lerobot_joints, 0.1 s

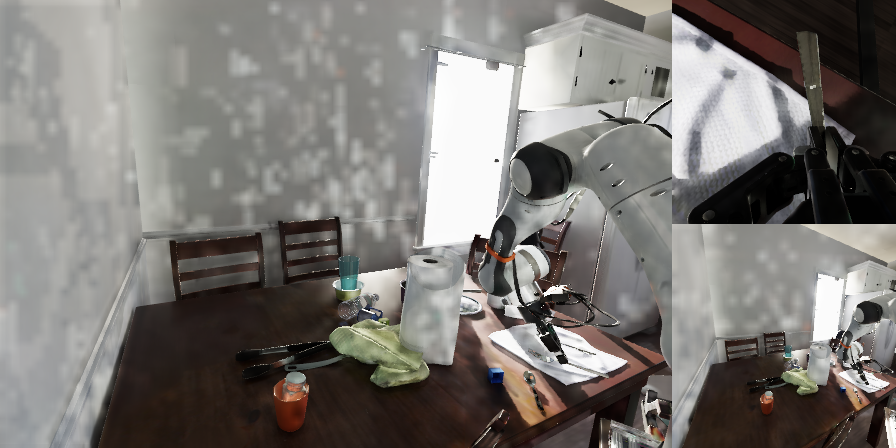R joints -29 40 -29 -114 -10 125 -54, 181 -464 49, -60 8 -80, -6 99 14, 10. Camera 174 570 572, 61 -77 -20, -78 -62 3
{"j1.pos": -28.9, "j2.pos": 40.1, "j3.pos": -28.6, "j4.pos": -114.5, "j5.pos": -9.6, "j6.pos": 125.1, "j7.pos": -53.8, "grip.pos": 11}

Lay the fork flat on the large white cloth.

{"j1.pos": -29.9, "j2.pos": 42.4, "j3.pos": -27.4, "j4.pos": -113.9, "j5.pos": -9.0, "j6.pos": 127.0, "j7.pos": -55.2, "grip.pos": 0}
